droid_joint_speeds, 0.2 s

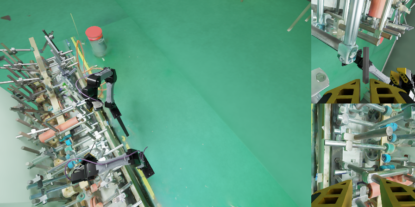R joints 43 54 86 -85 2 -60, 140 -189 1217, 47 39 -79, 84 8 54, 26. L joints -13 94 102 -81 54 -36, 283 108 1205, -2 -82 -57, 25 -55 79, 6. Camera 8 502 2270, -25 -41 -88, -85 53 0

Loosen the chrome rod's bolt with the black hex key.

[0.36, -0.03, -0.02, 0.00, 0.11, -0.15, 0.72, -0.42, -0.10, 0.11, 0.00, -0.14, -0.49, 1.00]
